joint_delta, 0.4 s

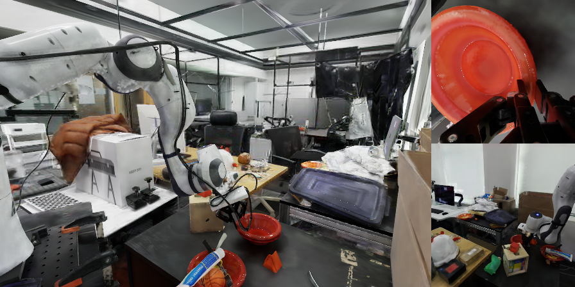R joints 12 62 -14 -100 -35 179 -19, 669 1 67, 31 -20 -93, -80 46 -37, 15. Camera 173 -567 551, 56 81 -20, 82 -57 -1

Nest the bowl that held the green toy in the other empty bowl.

R511506486501501518506518
